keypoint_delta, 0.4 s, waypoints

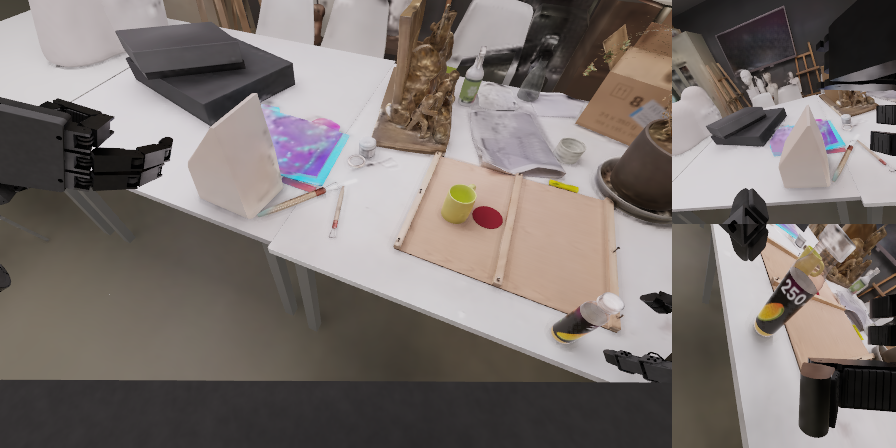R 569 627 198, -43 66 62, -84 -5 -53, 124, tips -61 -28 152, -103 -169 146, -78 -189 143, -6 -90 64. L -379 308 397, -30 46 84, 95 6 31, 129, tips -61 47 147, -95 192 126, -74 219 119, -11 105 32. Base. Camera 777, -1 79 61, 100 1 0

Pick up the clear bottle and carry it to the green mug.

R500507498501496506495496499t500500500i500500500m500499500r500500500 L500497500504501500496500497t500500500i500500500m500500500r500500500
